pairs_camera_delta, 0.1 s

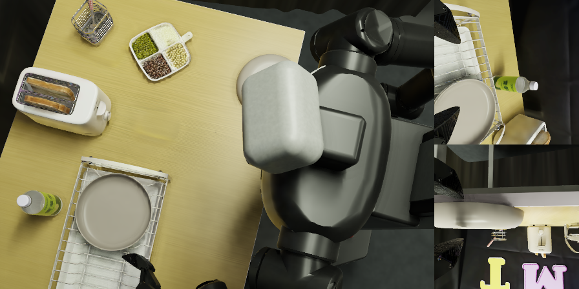R 249 -157 1385, -96 -23 15, -10 -22 -97, 62. L -253 307 1083, -71 -29 65, 49 -86 16, 92. Camera 1353, 0 -19 -98

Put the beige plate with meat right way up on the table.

R: position x=-3 y=-2 z=-5 rotation rx=+0.2 ry=+0.0 rz=-0.1 grip=+1
